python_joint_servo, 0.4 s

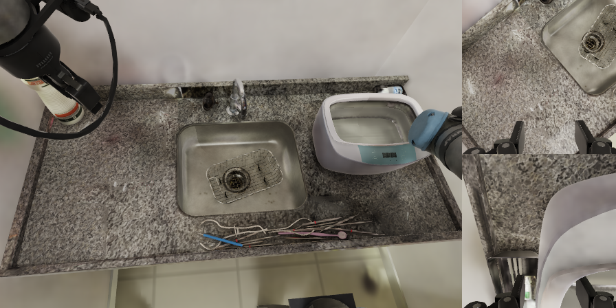R joints -118 -98 -120 -28 101 -206, 458 -639 147, 42 1 -91, -1 100 0, 53. L joints -88 -75 -100 -88 85 -320, 420 162 370, 15 -11 -98, -62 -78 -1, 52. Camera 97 -49 760, 46 -8 -89, -8 -100 5
right.servo_j([-2.057, -1.709, -2.097, -0.493, 1.769, -3.600])
right.gripper.move(0.053)
left.servo_j([-1.532, -1.303, -1.739, -1.533, 1.476, -5.580])
left.gripper.move(0.052)

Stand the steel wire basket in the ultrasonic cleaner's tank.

right.servo_j([-2.070, -1.543, -2.099, -0.657, 1.817, -3.769])
right.gripper.move(0.052)
